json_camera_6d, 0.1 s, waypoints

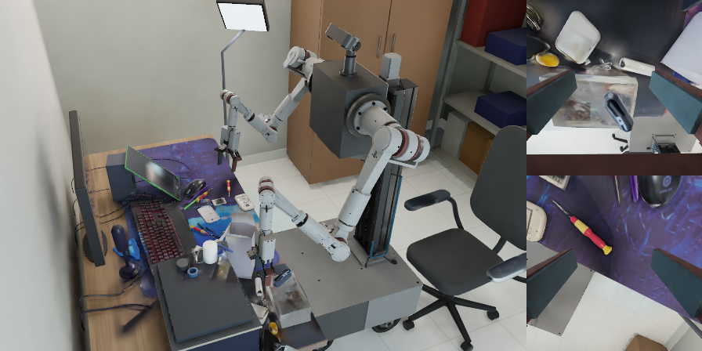R -166 -33 2192, -15 89 44, -75 -39 53, 78. L -2 331 1602, -4 84 54, -34 -52 78, 78. Camera 1287, 0 -83 -56
{"right": {"position": [-0.166, -0.033, 2.192], "rotation": [-0.643, 0.253, -0.723, -0.752, -0.388, 0.533], "gripper": 0.078}, "left": {"position": [-0.002, 0.331, 1.602], "rotation": [-0.940, 0.149, -0.306, -0.338, -0.520, 0.784], "gripper": 0.078}}

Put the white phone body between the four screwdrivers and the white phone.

{"right": {"position": [-0.134, 0.010, 2.123], "rotation": [-0.272, 0.439, -0.856, -0.960, -0.183, 0.211], "gripper": 0.078}, "left": {"position": [-0.002, 0.330, 1.603], "rotation": [-0.941, 0.150, -0.303, -0.336, -0.519, 0.786], "gripper": 0.078}}
